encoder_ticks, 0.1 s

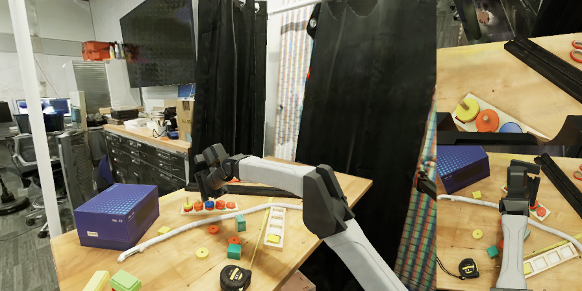R joints 1 135 133 -35 12 8, 620 -18 53, 78 -20 -60, -23 -97 3, 48. Camera 66 440 447, 71 -66 -25, -69 -73 -4
2062,3589,3559,1650,2189,2133,48

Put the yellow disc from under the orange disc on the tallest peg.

2069,3509,3476,1666,2194,2147,47
